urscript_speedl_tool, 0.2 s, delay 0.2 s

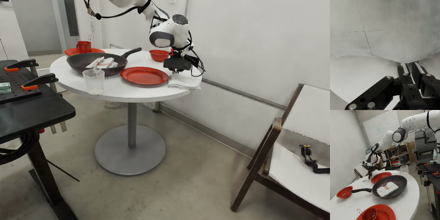R 101 321 957, 10 86 50, -99 3 14, 13. Camera 336, 6 52 85, 99 -11 0

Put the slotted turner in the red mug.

speedl(in_tool([-0.090, 0.063, -0.027, 0.00, 0.00, 0.00]), a=5)
rq_move(254)
